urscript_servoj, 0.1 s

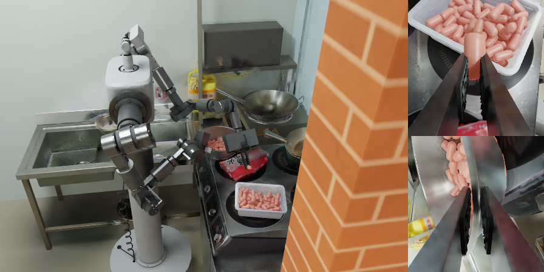R joints 104 -102 -119 -97 13 66 71, 375 92 101, 51 60 -62, -40 -47 -79, 8. L joints -122 -113 140 -75 -24 73 17, 533 -142 153, 16 -64 -75, -97 -26 1, 8. Camera 116 -1552 1328, 11 82 -56, 99 -14 0
servoj([1.8236, -1.7845, -2.0847, -1.6901, 0.2327, 1.1546, 1.2354]) # right
rq_move(233) # right
servoj([-2.1289, -1.9748, 2.4385, -1.3134, -0.4203, 1.2761, 0.2953]) # left
rq_move(232) # left

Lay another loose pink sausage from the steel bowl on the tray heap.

rq_move(245) # right
servoj([-2.1637, -2.0142, 2.5285, -1.1219, -0.4649, 1.0321, 0.2786]) # left
rq_move(238) # left
